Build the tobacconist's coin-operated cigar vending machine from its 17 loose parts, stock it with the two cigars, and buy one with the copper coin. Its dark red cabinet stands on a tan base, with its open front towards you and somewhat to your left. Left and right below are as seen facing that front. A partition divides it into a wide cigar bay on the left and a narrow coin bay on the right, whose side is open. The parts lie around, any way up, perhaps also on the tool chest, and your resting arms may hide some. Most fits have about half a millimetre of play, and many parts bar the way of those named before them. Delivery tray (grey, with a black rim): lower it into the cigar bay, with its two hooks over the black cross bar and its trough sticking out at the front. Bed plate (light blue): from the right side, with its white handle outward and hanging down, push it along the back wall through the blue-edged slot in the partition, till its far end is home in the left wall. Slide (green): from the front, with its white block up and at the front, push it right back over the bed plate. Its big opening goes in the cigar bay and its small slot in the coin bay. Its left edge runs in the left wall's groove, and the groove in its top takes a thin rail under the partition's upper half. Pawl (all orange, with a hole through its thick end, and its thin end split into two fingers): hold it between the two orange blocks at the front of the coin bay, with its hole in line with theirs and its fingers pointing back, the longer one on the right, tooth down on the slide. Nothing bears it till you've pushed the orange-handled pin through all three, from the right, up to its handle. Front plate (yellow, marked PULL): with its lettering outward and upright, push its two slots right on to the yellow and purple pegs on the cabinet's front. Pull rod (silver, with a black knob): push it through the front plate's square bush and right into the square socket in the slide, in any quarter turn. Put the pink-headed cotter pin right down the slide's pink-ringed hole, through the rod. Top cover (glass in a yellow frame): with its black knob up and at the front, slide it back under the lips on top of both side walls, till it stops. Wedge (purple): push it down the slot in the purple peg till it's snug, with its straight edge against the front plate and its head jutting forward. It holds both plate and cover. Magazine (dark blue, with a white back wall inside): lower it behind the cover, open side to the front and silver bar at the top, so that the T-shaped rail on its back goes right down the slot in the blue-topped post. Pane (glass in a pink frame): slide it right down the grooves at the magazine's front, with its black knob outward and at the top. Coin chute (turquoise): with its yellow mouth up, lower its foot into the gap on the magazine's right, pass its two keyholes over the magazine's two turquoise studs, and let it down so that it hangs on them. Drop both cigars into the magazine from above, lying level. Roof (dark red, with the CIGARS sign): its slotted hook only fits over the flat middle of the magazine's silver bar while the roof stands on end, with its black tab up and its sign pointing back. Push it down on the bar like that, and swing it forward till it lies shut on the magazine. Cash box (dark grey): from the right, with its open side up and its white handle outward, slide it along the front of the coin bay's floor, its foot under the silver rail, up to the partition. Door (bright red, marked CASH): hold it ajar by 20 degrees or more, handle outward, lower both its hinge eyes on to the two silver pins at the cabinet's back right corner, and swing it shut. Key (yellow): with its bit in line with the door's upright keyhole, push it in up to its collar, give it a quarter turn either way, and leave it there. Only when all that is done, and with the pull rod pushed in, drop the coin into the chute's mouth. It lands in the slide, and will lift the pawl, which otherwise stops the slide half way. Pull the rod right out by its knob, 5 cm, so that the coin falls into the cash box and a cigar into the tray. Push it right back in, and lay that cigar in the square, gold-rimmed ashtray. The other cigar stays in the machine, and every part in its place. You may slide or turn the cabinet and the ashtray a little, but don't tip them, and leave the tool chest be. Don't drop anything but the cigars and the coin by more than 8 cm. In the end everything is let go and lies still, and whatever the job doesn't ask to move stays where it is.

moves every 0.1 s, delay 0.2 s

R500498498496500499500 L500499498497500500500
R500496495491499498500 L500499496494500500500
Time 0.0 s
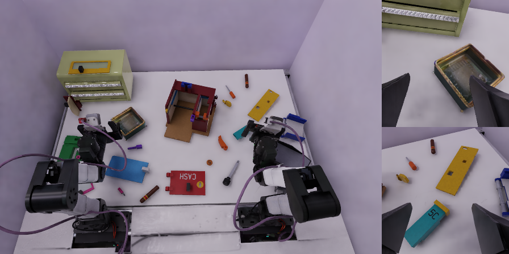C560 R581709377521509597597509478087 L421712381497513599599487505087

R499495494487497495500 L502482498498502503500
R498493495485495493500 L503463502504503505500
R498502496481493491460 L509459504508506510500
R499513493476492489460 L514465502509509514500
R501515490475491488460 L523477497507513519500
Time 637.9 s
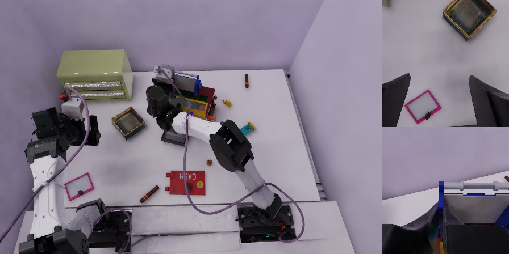C560 R491680415528498596596501472007 L416686355508567574600499491086

R499502500
R499499500
R499496500
R499493500
R500491500
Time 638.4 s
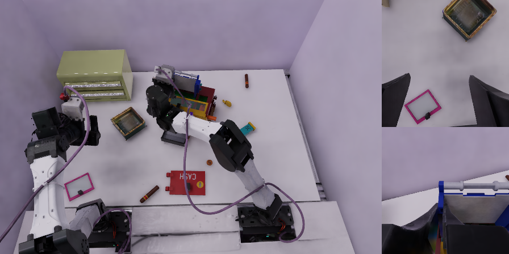C560 R491680415528498596596502472007 L416686355508567574600499491086

R500493499
R500495499
R500496499
R500496499
R500496499
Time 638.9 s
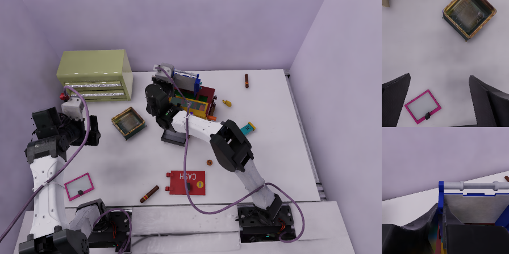C560 R491678415528498596596501472007 L416686355508567574600499491086

R500496499
R500496499
R500497499
R500497499
R500496499
R500497500
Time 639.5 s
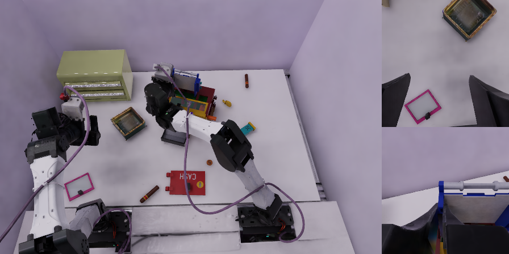C560 R491678415528499596596499472007 L416686355508567574600499491086

R499498500
hold
hold
hold
hold
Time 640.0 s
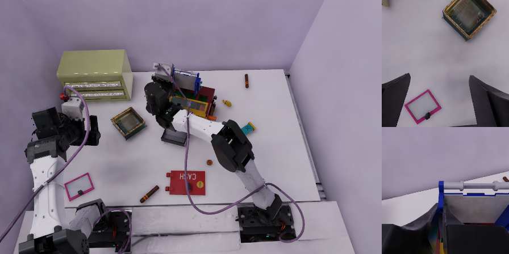C560 R491677415528499596596499472007 L416686355508567574600499491086

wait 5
R498504500502499499495
R497506500504499499495
R497508500504499499495
R498514500502500497494
R498519501500500497494
R498522501499500496495
R498524501498500496495
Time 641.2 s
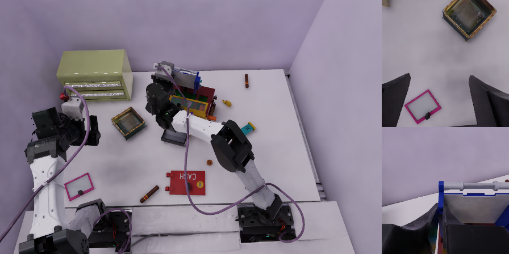C560 R490674414528495596596504473007 L416686355508567574600499491086

R499525502497500495495
R499525502497500495495
R499526502497500495495
R499526502497500495495
R499525502497500495495
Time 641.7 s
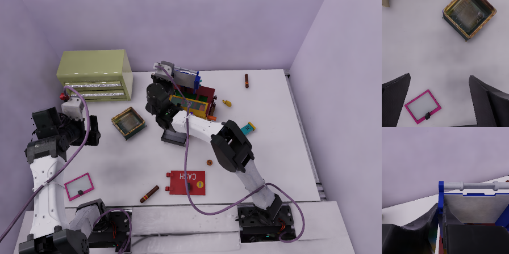C560 R490673414528494596596505473007 L416686355508567574600499491086

R498524502497500495494
R499517502497500496495
R500507501
R501497500
R501496500
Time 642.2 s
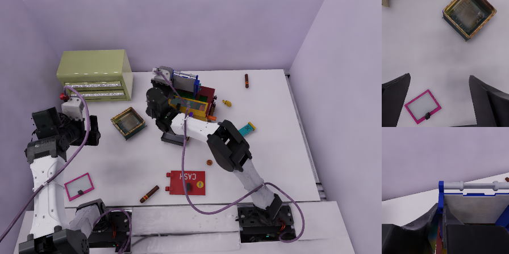C560 R490681415528496596596500472007 L416686355508567574600499491086

R501496500
R501496500
R501496500
R500496500
R501495500
R501495499
R501494499
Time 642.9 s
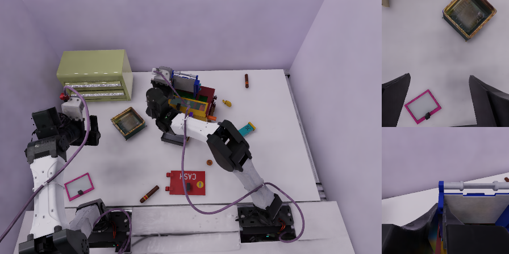C560 R490681415527496596596498473007 L416686355508567574600499491086

R501494499
R502494500
R503493501
R504492502
R504492502
R504492502
R504492502
R504492502
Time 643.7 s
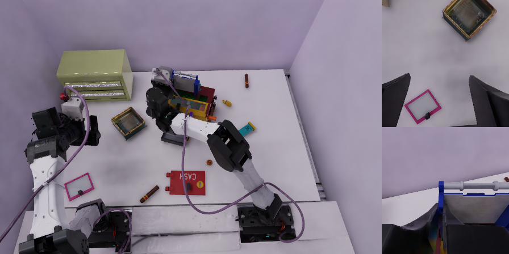C560 R490681415527496596596498473007 L416686355508567574600499491086

R504492502
R503492501
R503493501
R503494501
R502496501
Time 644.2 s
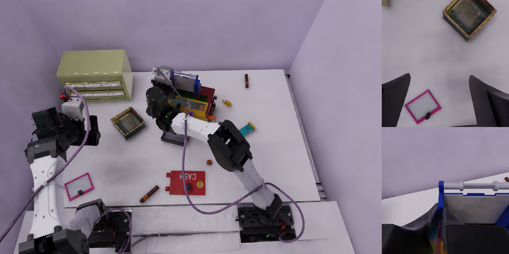C560 R490680415527497596596499473007 L416686355508567574600499491086

R502498502
R502500502
R501500501
R501500501
R502500501
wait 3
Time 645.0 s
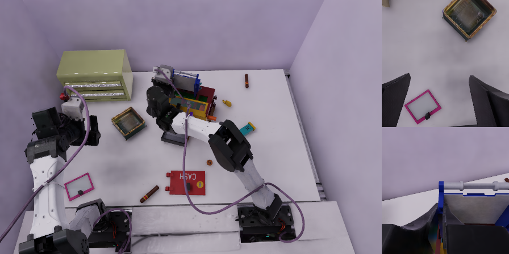C560 R490679415527496596596500473007 L416686355508567574600499491086

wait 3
R500501502
R500503503
R500504503
R500505503
R500505503
R499506503
R499508503
R499509503499501499494
R499509503
R499510504
R498511502
R497512501500500499495
R498513501
R498514500501500499495
R498515500501499499494
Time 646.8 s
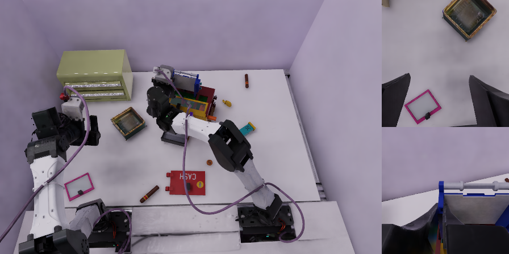C560 R491679415527495596596501473007 L416686355508567574600499491086

R498516500
R497516500
R496517501
R496517501498499497494
R496517501498499497494
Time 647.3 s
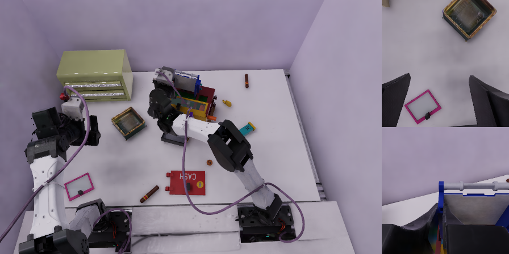C560 R491679414527493596596504473007 L416686355508567574600499491086

R496517501498499497494
R496516501498499497494
R496516501497499497494
R496516501497500497495
R496515501497500497495
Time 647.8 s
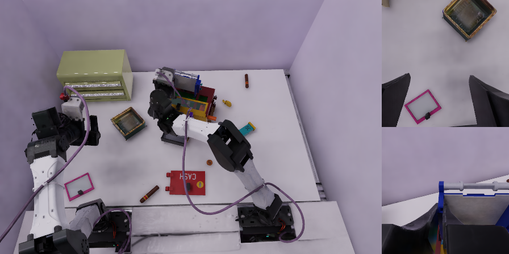C560 R491679414527492596596504473007 L416686355508567574600499491086

R496514501498500497495
R497509500
R499504499
hold
hold
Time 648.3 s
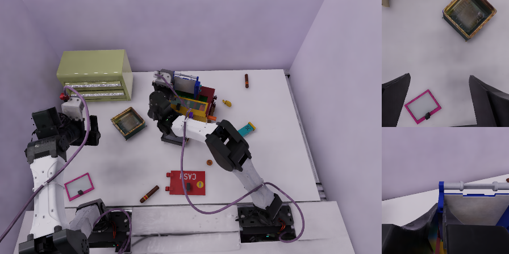C560 R491683415526493596596500473007 L416686355508567574600499491086

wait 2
R499500499
R499502500
R499503500501501499494
R499503500
R499502500502501499494
R500501500
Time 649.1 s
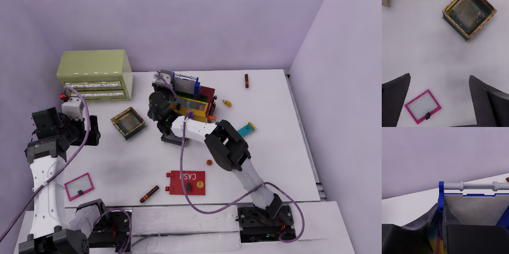C560 R490684415527493596596499473007 L416686355508567574600499491086

R500504500
R500507500
R500510501
R500513501
R499516501
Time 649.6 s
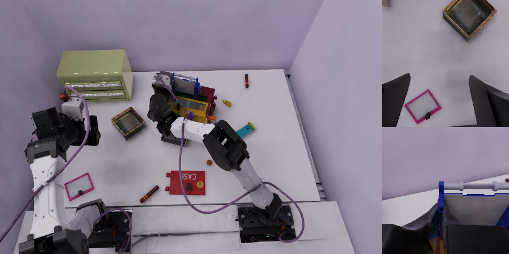C560 R490685415527491596596499473007 L416686355508567574600499491086

R499519501
R499522501
R499525501
R499525501
R499526501
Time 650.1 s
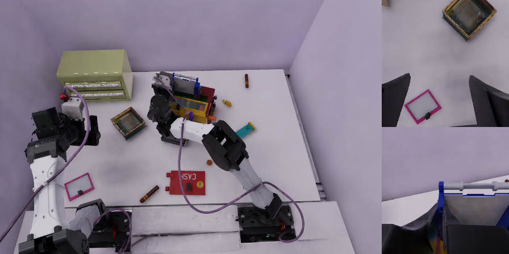C560 R490684415528490596596499472007 L416686355508567574600499491086

R499528501499500500494
R499529501
R499531501
R499533501
R499534500
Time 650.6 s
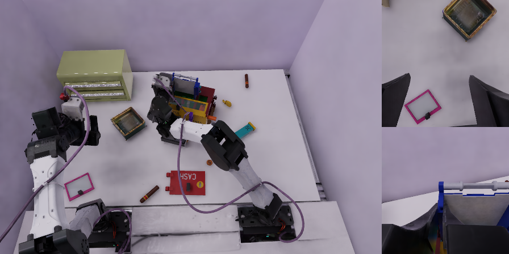C560 R490684415528488595596500472007 L416686355508567574600499491086

R499534501
R499534501497499500494
R499534501497499500494
R499534501496499500494
R499534501496499499494
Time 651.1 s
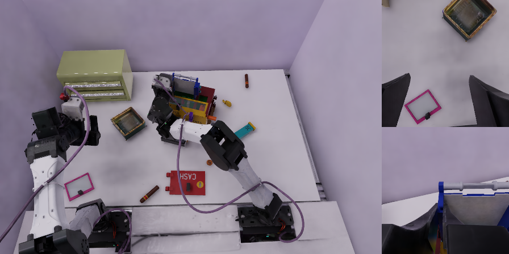C560 R490684415528487595596500472007 L416686355508567574600499491086

R499534501496500499494
R499534501496500499494
R499534501496500499494
R499534501496500499494
R499534501496500499494
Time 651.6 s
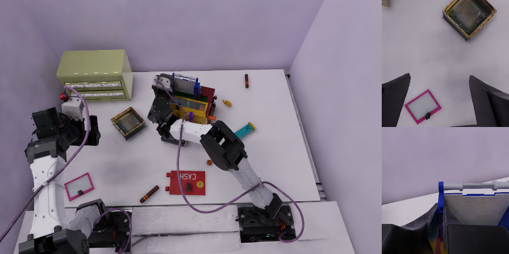C560 R490684415527487595596501472007 L416686355508567574600499491086

R499534501496500499494
R499534501496500499494
R499534501496500499494
R499534501495500499494
R499534501495500499494
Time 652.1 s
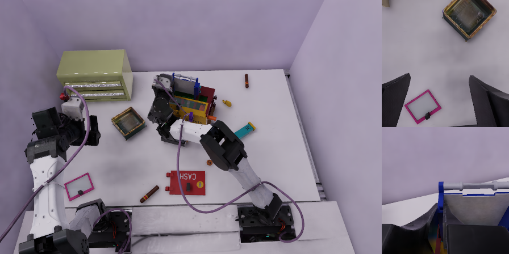C560 R490684415527486595596501472007 L416686355508567574600499491086

R500500500500500500494
hold
hold
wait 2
R501501501498500501494
R502501501496500502494
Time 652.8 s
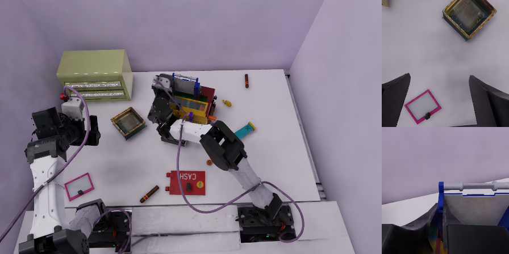C560 R490684415527486595596500472007 L416686355508567574600499491086

R502501501496500502494
R502501501497500502494
R502501500
hold
R501497500
R501497500
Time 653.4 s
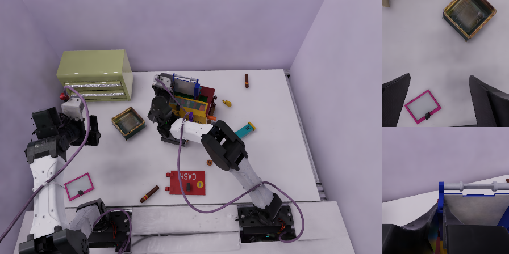C560 R491686415528489595596501472007 L416686355508567574600499491086

R501497500
R501497500
R501497500
R501497500
R501497500
R501497500
R501497500
R501498500500499498495
R500498501
R500499501500499496495
R500500502501500495495
R500502502501500495495
R500503503501500496495
R500504503501499496495
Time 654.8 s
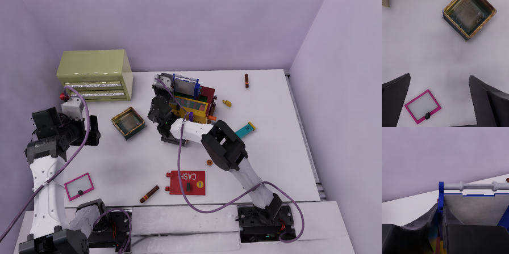C560 R491686415528489595596501472007 L416686355508567574600499491086

R500506503500499496495
R500507503500499496494
R500509503500499496494
R500509503500499496494
R500508503500499496495
R500508503500499496494
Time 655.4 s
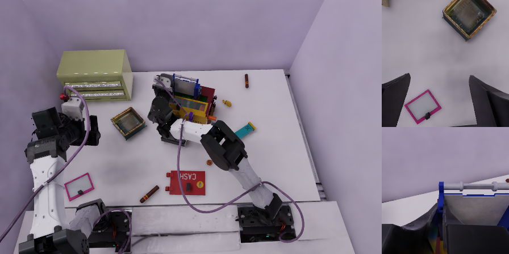C560 R491686415528489595596501472007 L416686355508567574600499491086

R500509503500499496494
R500509503500499496494
R500508503500499496495
R500509503500499496494
R500508503499499496494
R500508503499499496495
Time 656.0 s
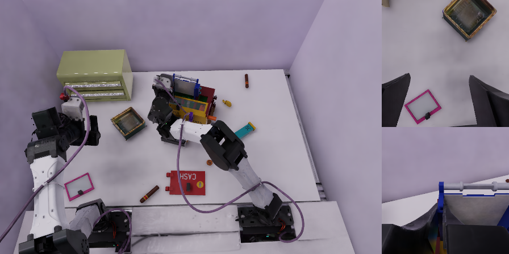C560 R491686415528488595596501472007 L416686355508567574600499491086

R500508503499499496495
R500508503499499496494
R500508503499499496495
R500508503499499496495
R500509503499499496494
R500508503499499496494
R501506502500499497495
R501503502501499497495
R500500501502498498495
R499497499502498498494
R499497500502498498494
R499497500502498498494
R499496500502498498495
R499496500502498498494
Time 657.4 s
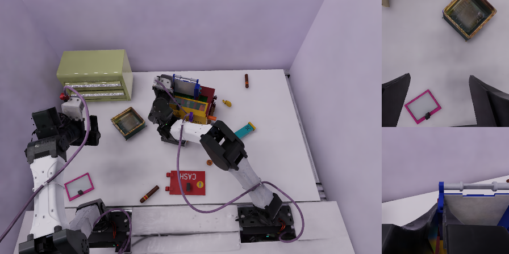C560 R491686415527488595596501472007 L416686355508567574600499491086

R499495500
R500494500
R500494500
R499494500
R499494500
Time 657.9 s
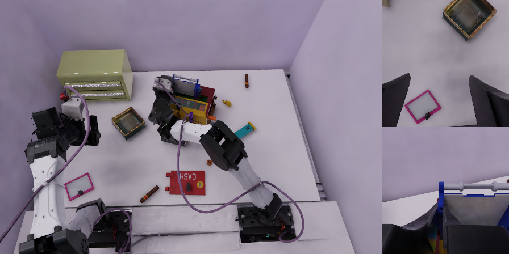C560 R491687415527487596596501473007 L416686355508567574600499491086

R499494501
R500495501
R500494500
R500494500
R500495500
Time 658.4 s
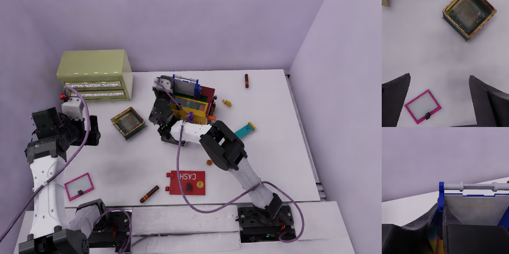C560 R490687415526487596596500474007 L416686355508567574600499491086

R500496500
R500496500
R500496500
R500497500
R500497500
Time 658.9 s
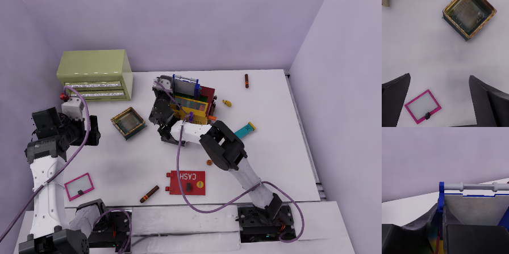C560 R490686415526486596597499474007 L416686355508567574600499491086

R501498500
R501499500
R503500500
R504502500501500500494
R505503500
R505504500
R506505500500501499494
